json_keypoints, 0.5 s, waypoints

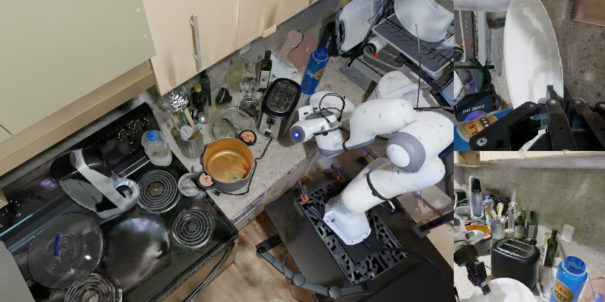R 388 -128 97, 27 -77 -58, -22 53 -82, 8. Camera -120 665 1344, 40 -22 -89, -47 -88 1
{"arm": {"points": [355.3, -35.3, 165.9, 391.4, -135.1, 108.2, 385.1, -120.2, 85.3]}}

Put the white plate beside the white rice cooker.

{"arm": {"points": [373.6, -59.9, 111.7, 406.8, -152.9, 42.8, 402.5, -140.9, 27.4]}}
